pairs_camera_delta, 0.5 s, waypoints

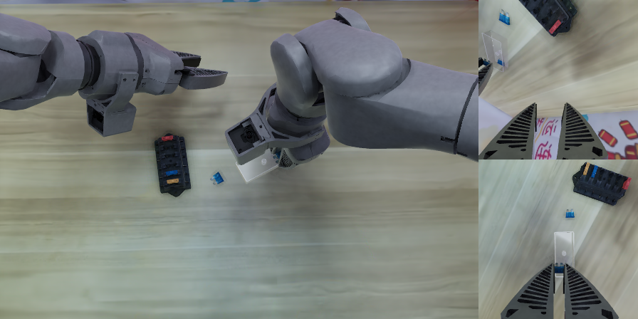R 69 -8 769, -2 27 96, -46 -86 23, 16. L -53 -146 755, 55 -14 82, -75 -51 42, 50. Base. Camera 786, 2 -26 -96

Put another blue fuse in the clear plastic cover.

R: position x=-10 y=-5 z=+4 rotation rx=+0.3 ry=+0.0 rz=-1.5 grip=-3 | L: position x=+0 y=+0 z=+0 grip=+2 | base forward=+0 left=+0 turn_left=+0.0
